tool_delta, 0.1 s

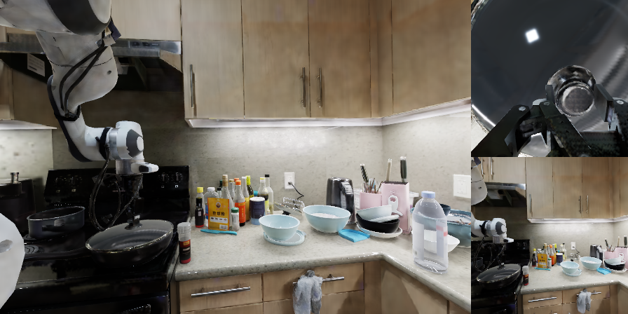R -369 227 666, 1 100 -1, -75 1 67, 46. Camera 396, 0 1 100, 100 3 0

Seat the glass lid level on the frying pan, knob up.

R500507496500500500460
